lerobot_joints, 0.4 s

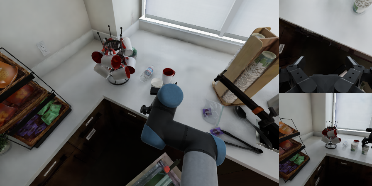R joints -233 -107 125 -122 -80 -17, 384 -215 224, 28 -7 -96, -56 -82 -10, 85. Camera 147 4 817, 52 -30 -80, -49 -87 0
{"j1.pos": -233.0, "j2.pos": -106.7, "j3.pos": 125.0, "j4.pos": -121.5, "j5.pos": -79.7, "j6.pos": -16.7, "grip.pos": 100}

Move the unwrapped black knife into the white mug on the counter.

{"j1.pos": -241.4, "j2.pos": -104.0, "j3.pos": 128.5, "j4.pos": -131.5, "j5.pos": -77.0, "j6.pos": -26.2, "grip.pos": 100}
